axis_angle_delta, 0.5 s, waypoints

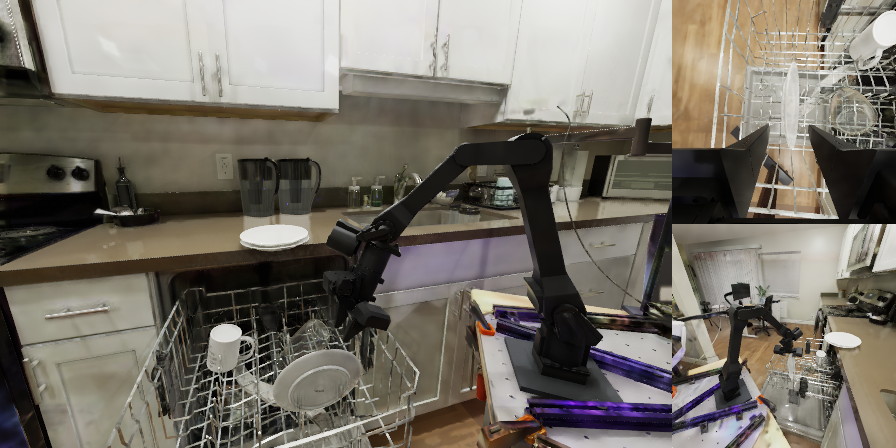R 389 59 -99, 31 29 -90, 67 -74 0, 45. Camera 212 530 247, 37 -90 -23, -93 -38 0

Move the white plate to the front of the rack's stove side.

position: 1.7 2.6 -6.5; rotation: 0.11 -0.79 0.60 0.9; gripper: 4.6
